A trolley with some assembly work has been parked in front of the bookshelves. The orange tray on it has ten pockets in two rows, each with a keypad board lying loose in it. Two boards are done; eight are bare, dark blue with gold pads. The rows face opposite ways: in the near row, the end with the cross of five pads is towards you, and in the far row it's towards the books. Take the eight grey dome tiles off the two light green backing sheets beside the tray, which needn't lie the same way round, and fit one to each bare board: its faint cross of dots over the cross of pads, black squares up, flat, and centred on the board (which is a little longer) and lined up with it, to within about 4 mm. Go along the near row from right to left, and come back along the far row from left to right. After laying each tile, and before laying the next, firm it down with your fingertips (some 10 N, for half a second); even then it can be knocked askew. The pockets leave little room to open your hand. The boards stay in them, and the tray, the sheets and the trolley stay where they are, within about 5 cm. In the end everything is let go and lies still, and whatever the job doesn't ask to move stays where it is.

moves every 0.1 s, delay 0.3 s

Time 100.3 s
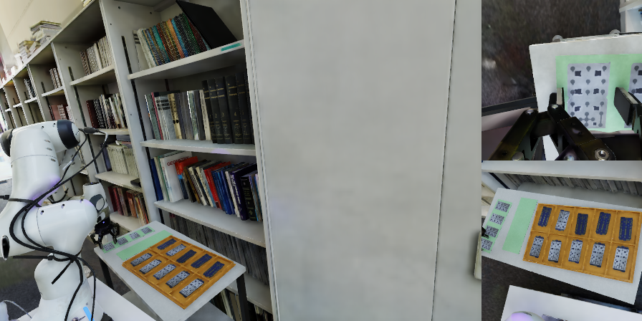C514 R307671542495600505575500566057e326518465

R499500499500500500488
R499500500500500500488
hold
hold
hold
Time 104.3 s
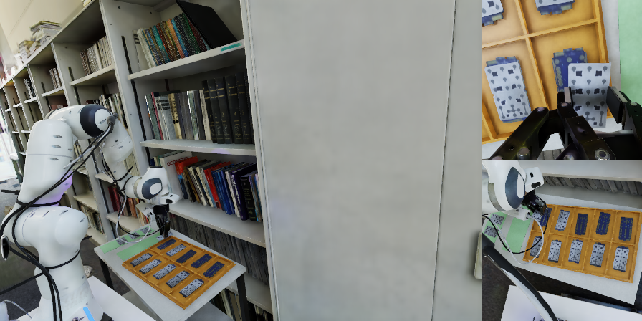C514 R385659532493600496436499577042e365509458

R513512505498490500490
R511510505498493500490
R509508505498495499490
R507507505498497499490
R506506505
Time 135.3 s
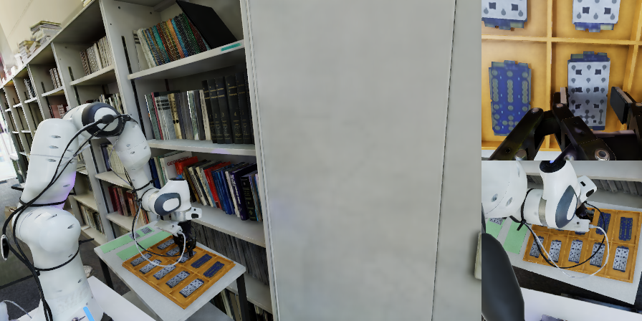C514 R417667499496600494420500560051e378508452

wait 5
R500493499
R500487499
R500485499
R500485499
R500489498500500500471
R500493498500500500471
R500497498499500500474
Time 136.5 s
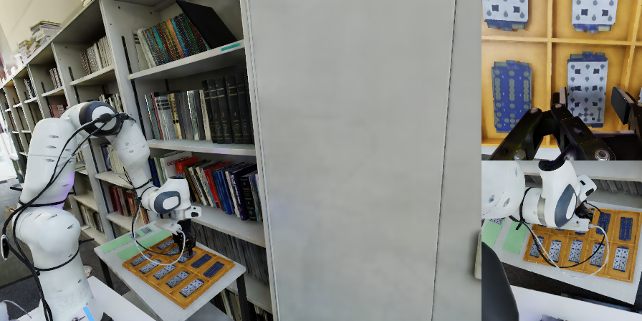C514 R417665499496600494420500560052e377507451

R500499498499500500484
R500499499500500500494
hold
hold
hold
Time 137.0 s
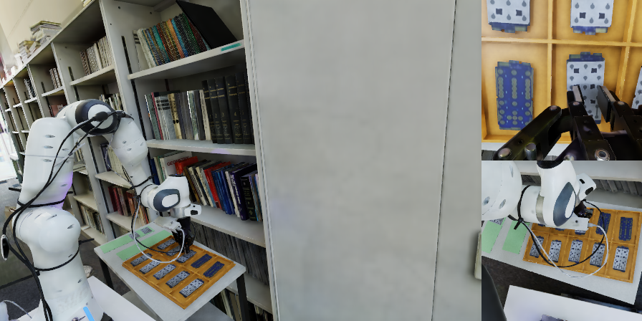C514 R416663499495600494420500560023e376506449

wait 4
R502506501
R503511503
R503515503
R503518504
R503521504
R503522505
R504521506
R504518507
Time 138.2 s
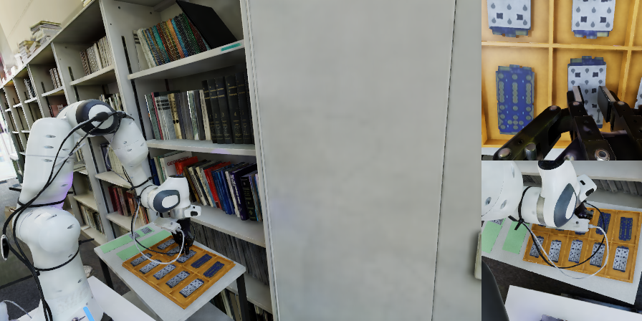C514 R416664498495600493420500560024e377506449

R504517507
R504517507
R503520506
R503522506
R503521506
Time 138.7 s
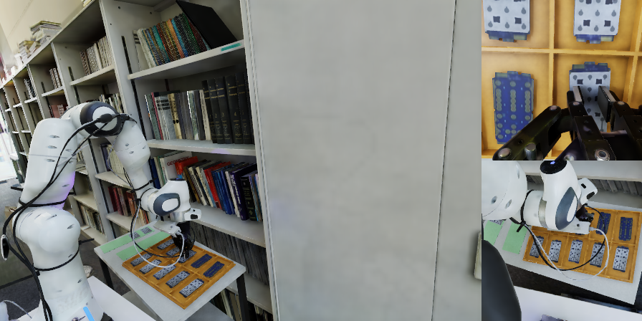C514 R416667497494600492420500560024e378508451

R503521506
R503521505
R503521505
R503521505
R503521505
R503521505
R503521505
R503521505
R503521505
R503521505
R503521505
R503521505
R503521505
R503508507
R504494508
R504487508
R504481507
R498478509500505499500
R491477509500512500500
R481481515499518500536
R472485520499521500536
R464491525499522500534
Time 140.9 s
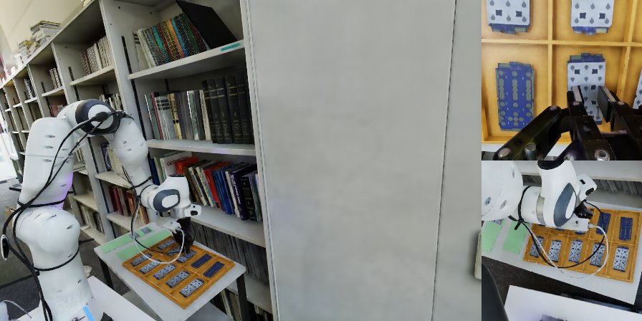C514 R416663499495600494421500562024e376506449

R460495527499522500524
R459498528499523500514
R459500528499523500505
R460501529499523500500
R461501530500523500500
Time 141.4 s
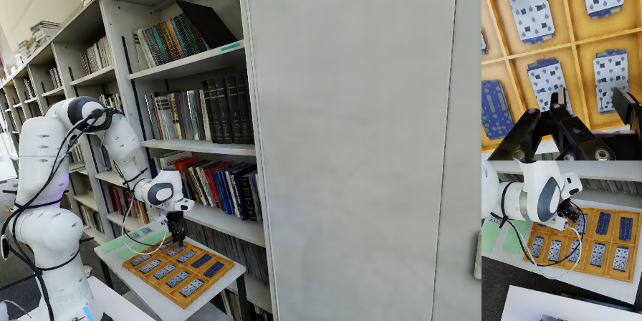C514 R406658507494600495439500579057e370503447

R462501533500524500500
R462501534500524500500
R462502535500524500500
R462504536500523500500
R462506536500523500500
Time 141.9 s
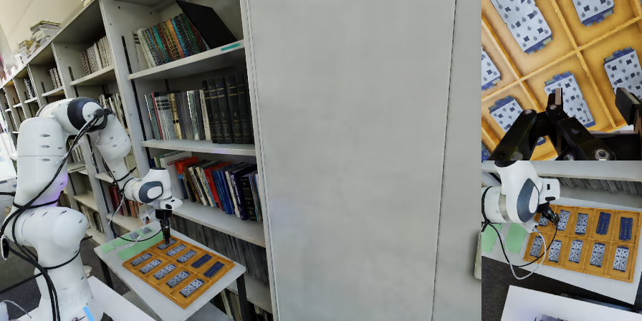C514 R392657515493600496460500592060e365503450

R462507536499523500500
R462509536499524500500
R462510536499524500500
R462510536499524500500
R463510537499524500500
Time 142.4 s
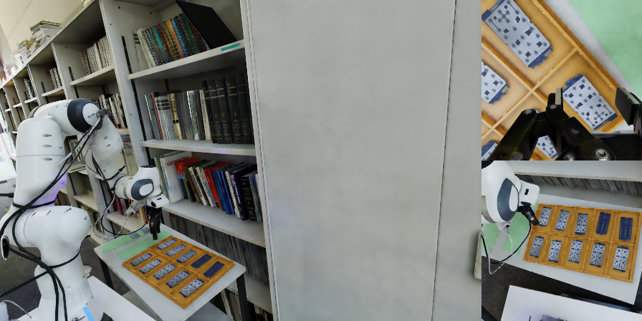C514 R376655527492600499490500599060e359504452

R464510537499523499500
R464510537499523499500
R464510536499523499500
R464511536499524500500
R464511536498524500500
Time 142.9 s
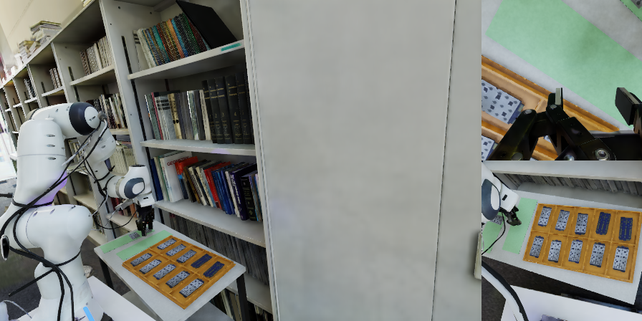C514 R361655538492600502518500598060e354506457

R464511536498524500500
R463513536498523500500
R462515536498523499500
R464521534498523499500
R468525532498521499500
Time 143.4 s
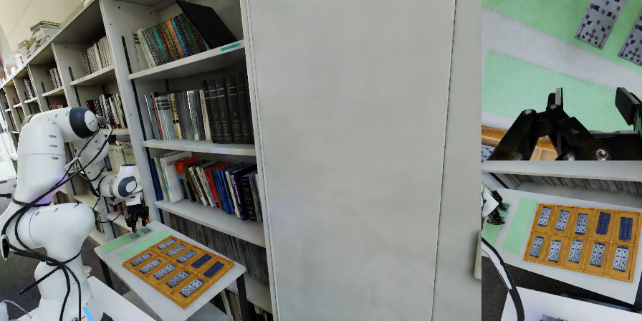C514 R347655549492600504545500590060e347510461

R476525526499517499500
R483527522499515499500
R488527519499514499500
R491526517499513499500
R492525515499512499500
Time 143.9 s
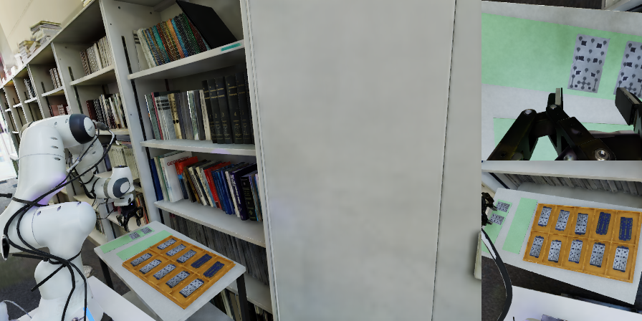C514 R334658558493600505565501576060e340515467

R493522513500509499500
R495521511500506499500
R497520510500504498500
R498519509501503498500
R498519509
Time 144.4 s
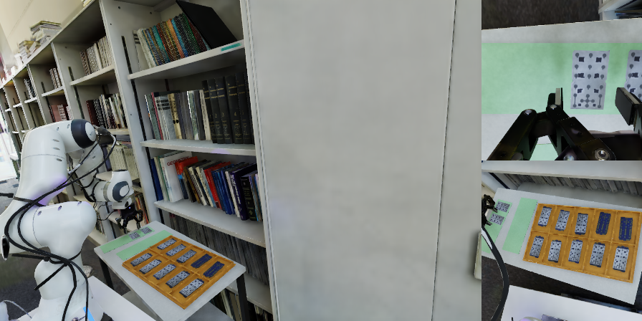C514 R331663561493600505574502567060e338520471

R498518509
R498517509
R498515509
R498514509
R498512510
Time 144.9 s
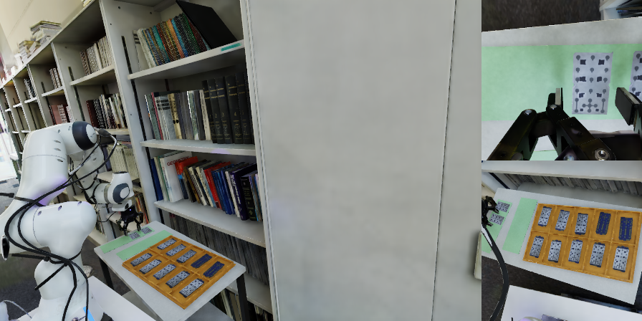C514 R331666561493600504575503566060e337522472

R497512510
R497511510
R498512509
R498511507
R499508505
R500504503
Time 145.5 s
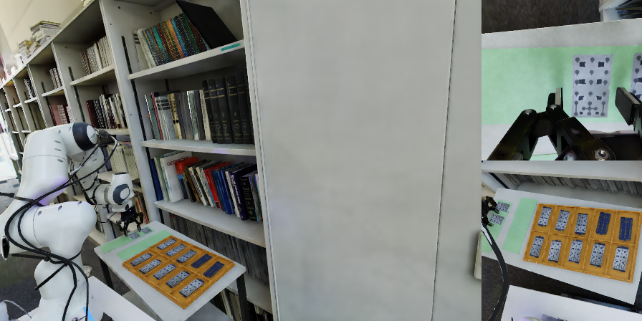C514 R331668562494600504575502566060e337523473

R501500502
R501498501
R501497500
R500498498
R500498497
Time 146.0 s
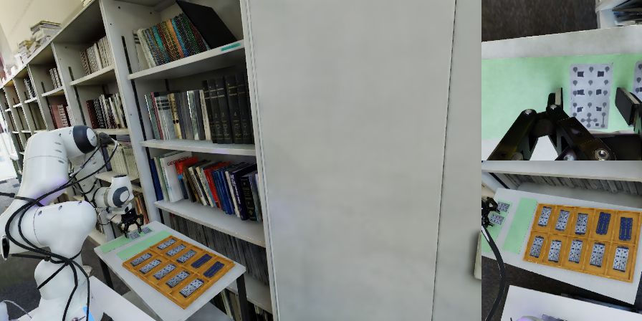C514 R330671563495600506576500565060e335526475

R500498497
R500498497
R500499497
R500498497
R500498497
R500499497
R500499497
R500498497
R500498498
R499498498
R499499499
hold
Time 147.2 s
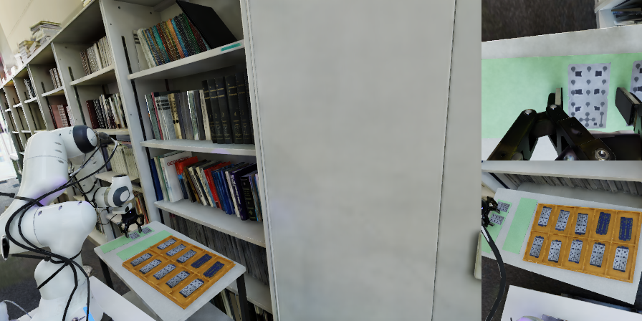C514 R331670564495600506576500565060e335526475

hold
hold
R499501500499500501471
R499501500499500501471
R500501500499500500473
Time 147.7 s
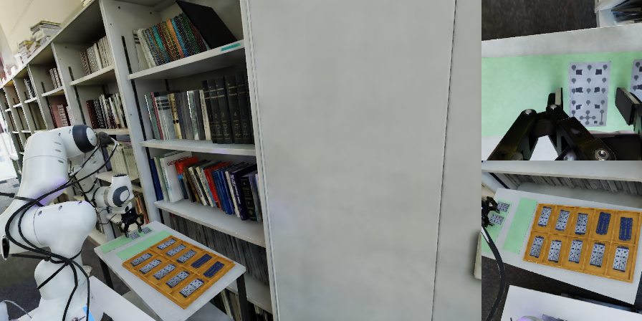C514 R331670563495600506576500565060e335525474

R500500500500500500484
R500500501500500500488
R500500501500500500488
R500500501500500500488
hold
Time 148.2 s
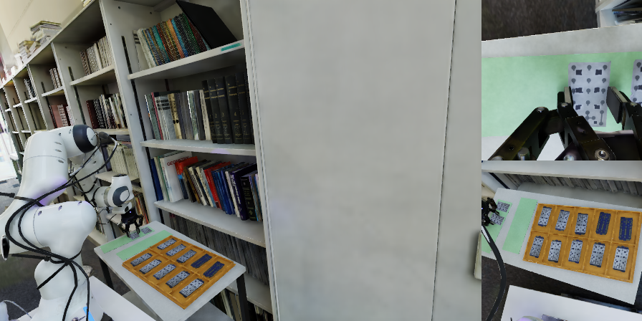C514 R331670563495600506576500565042e335525474

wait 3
R500490501
R500480501
R505472497500494500490
R511467494500489500490
R523470485500485499490
R533476477500483498490
R539484470500481498490
R541490466500481498490
R541494465500480498490
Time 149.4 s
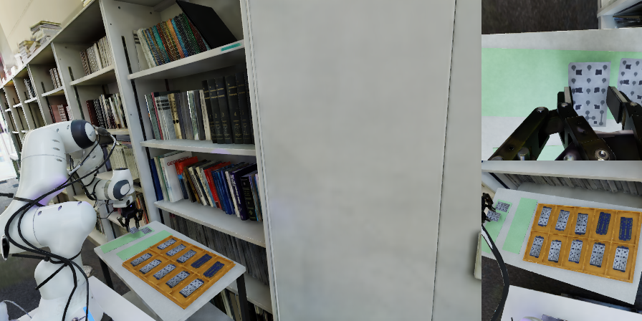C514 R333661563492600505570502571042e338520471

R541496466501480498490
R541497468501480498490
R540498469502480498490
R541498470503480498490
R541498471503480498490
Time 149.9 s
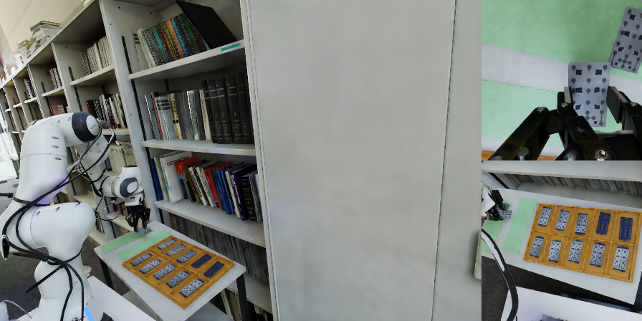C514 R348658553491600502553503584042e346514466

R541498471503480498490
R541497472503480498490
R541497472503480497490
R541498472504480497490
R541498472504481497490
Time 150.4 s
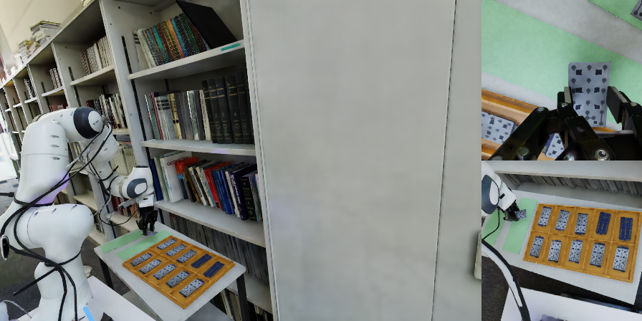C514 R361658543490599499535504594042e353510462

R541498472503481497490
R541498473503480497490
R541498473503480497490
R541498473503480497490
R541499472503480497490
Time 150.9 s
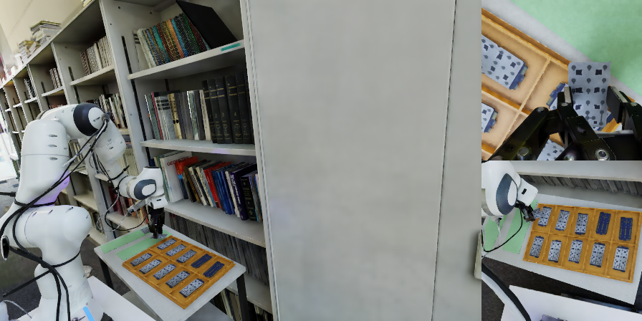C514 R378658531489599498512503599042e360507457

R541499472502480497490
R541499473502480497490
R541498473502480497490
R541498472502480497490
R542498472501480497490
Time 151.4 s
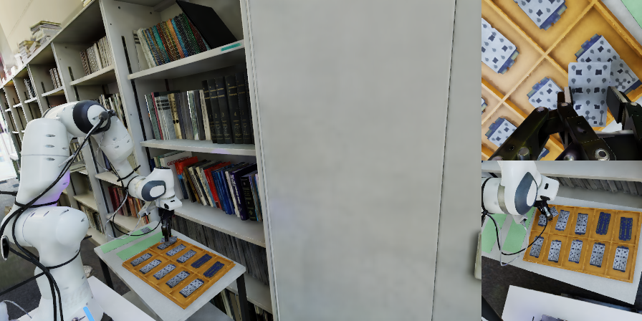C514 R393658521489599497489502599042e366506454

R542498471501480497490
R542498471501480497490
R542498470500480498490
R542498470500480498490
R542498469500480498490
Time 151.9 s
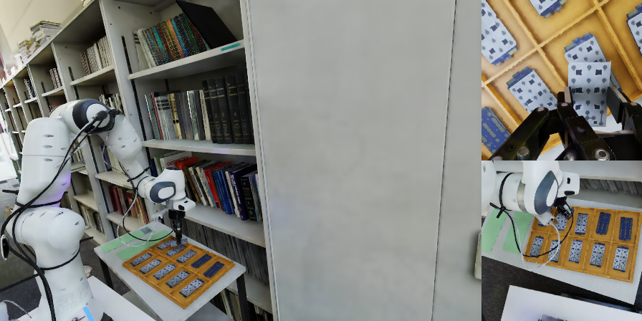C514 R408658512490599497467500594042e371505451

R543500470500480498490
R541501472499481498490
R531501479499486498490
R527504483499487498490
R524506487499487498490
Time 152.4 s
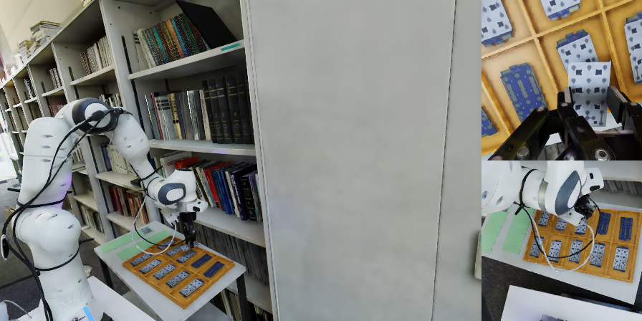C514 R423658501491600496447498585042e376505447

R524508488498488498490
R524509489498489498490
R519508493498492498490
R517509494499492498490
R515510495499492498490
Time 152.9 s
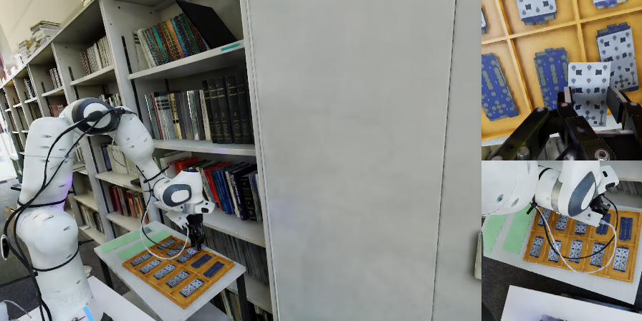C514 R431658495492600496436498577042e379505446

R516511495499492498490
R516511496499492498490
R517511496499492498490
R516511497499492497490
R514510498499493497490
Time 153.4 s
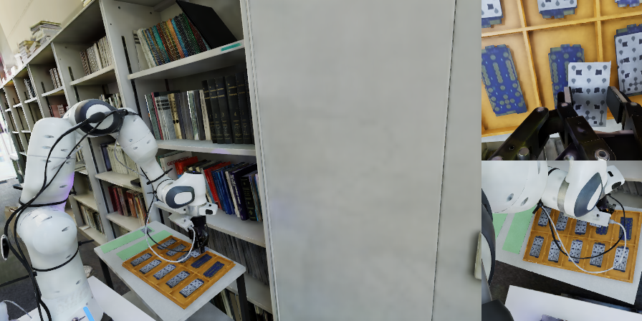C514 R434660492492600495431498572042e381507446

R512508500499495497490
R511507501500496497490
R510506501500497497490
R510505501500497497490
R510505501500497497490
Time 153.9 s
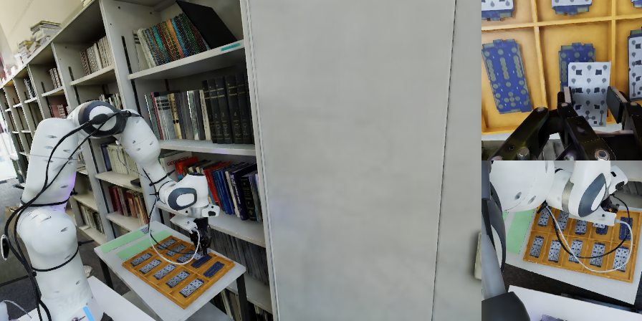C514 R435662491492599494427498569042e383508447

R509505502500497497490
R507504501
R504503501
R502501500
hold
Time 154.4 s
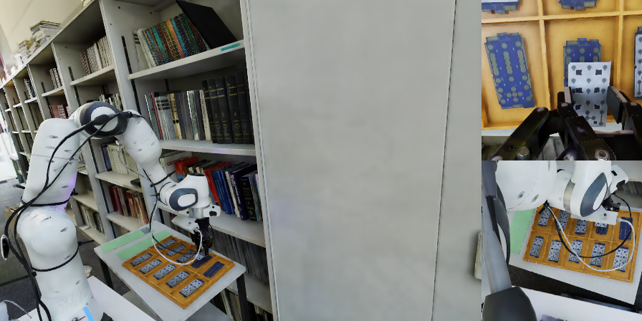C514 R437662491493600493425499567042e384508447

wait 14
R496501496
R493502492
R492503492
R492504492
R493505492
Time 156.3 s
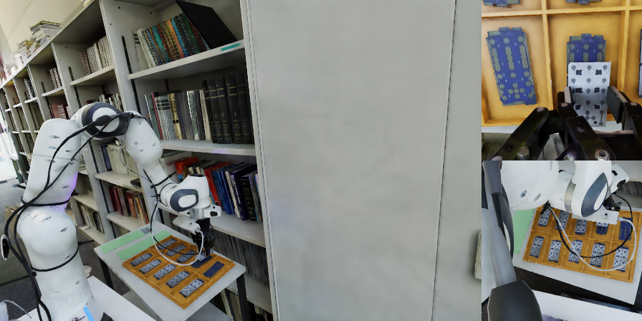C514 R438663491495600493425500566042e385509448

R494505493
R495507494
R496508496
R497508497
R498508498
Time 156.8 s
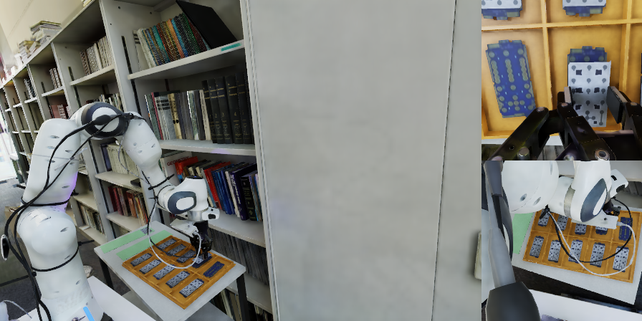C514 R436665489494600493425500566042e384509448

R498507499
R499507500
R499507500
R499506501
R499506501
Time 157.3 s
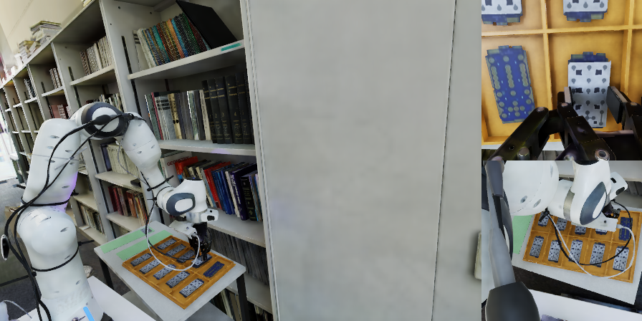C514 R435666488495600493425501566042e384509448

R499506501
R499505501
R499503501
R499501502
R500499502
R500499502
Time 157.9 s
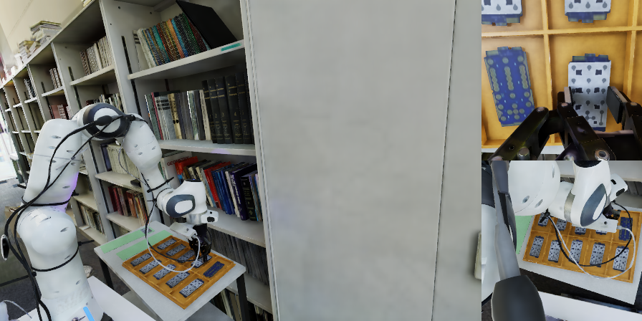C514 R435667487495600493425501566042e385510449

R501499502
R501499501
hold
hold
hold
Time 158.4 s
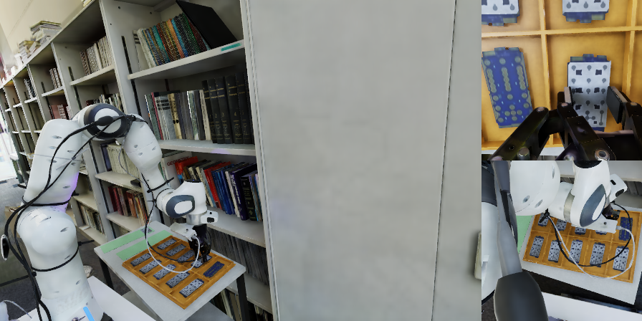C514 R435668488495600493425501566042e385510449

hold
hold
hold
hold
R499499500499500500514
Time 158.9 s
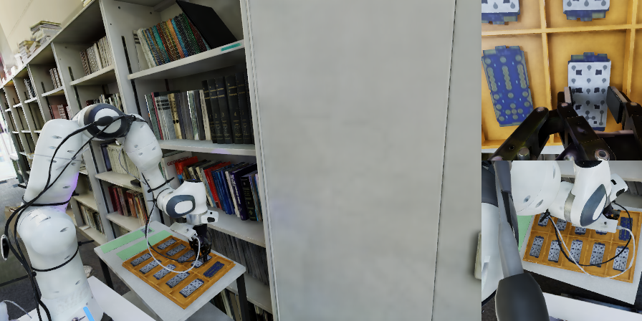C514 R435667488495600494425500566042e385510449

R499499500499500500510
R499499500499500500510
hold
hold
hold
hold
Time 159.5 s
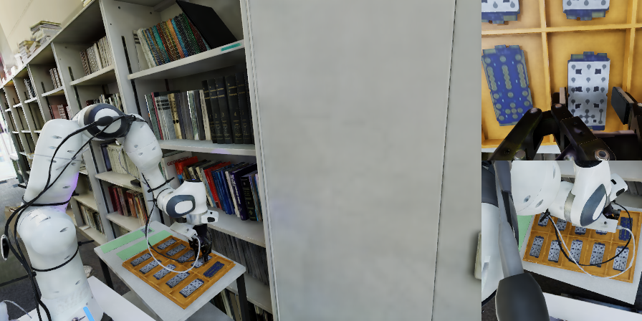C514 R435667488495600494425500566052e385510449

hold
hold
R501500498
R501500498
R501493498
R501487498
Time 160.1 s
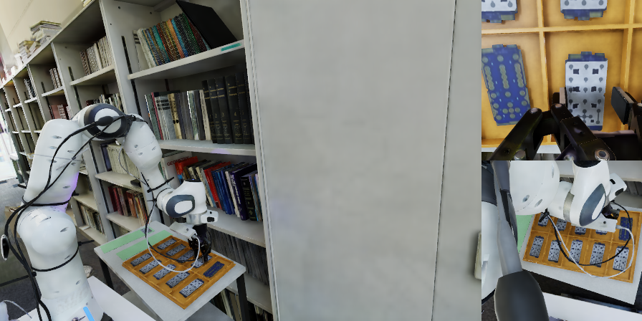C514 R435667489495600494425500566052e385510449

R501485499
R500485499
R499489499500500500471
R499493498500499500471
R498496497500499500474
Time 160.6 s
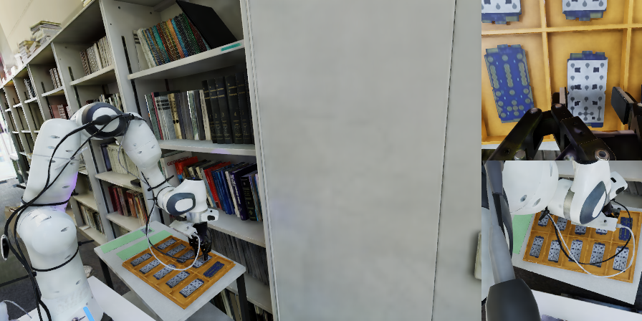C514 R436665488494600493425501566052e384509448

R498498497500499500484
R498498497500499500494
R499498497
R499498497
R499498497
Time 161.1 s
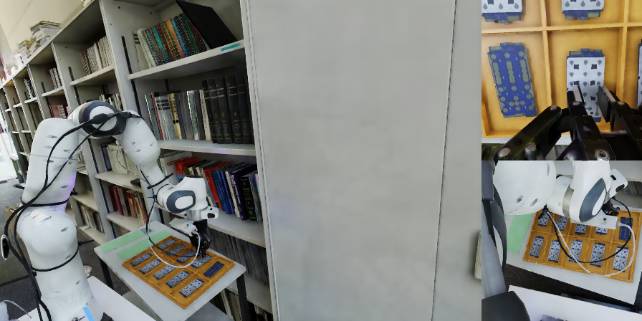C514 R436663489494600493425500566023e383508447

R499499497
R499499498
hold
hold
R502505501
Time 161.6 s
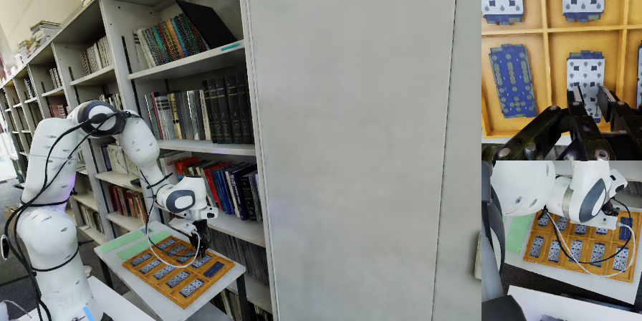C514 R435663488494600493425501566024e383508447

R504511503
R503515503
R503519504
R503522504
R503522505
R504521506
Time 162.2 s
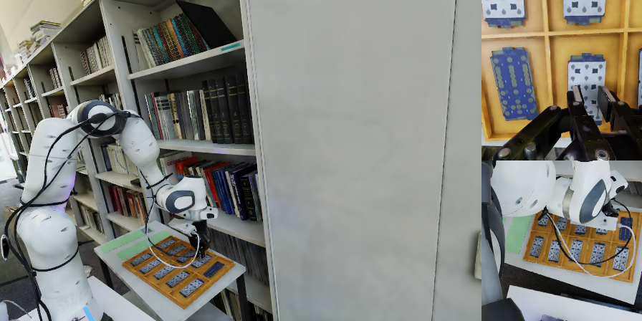C514 R435663487494600493425500566024e383507446

R505518507
R505517508
R504517508
R504520507
R503522507
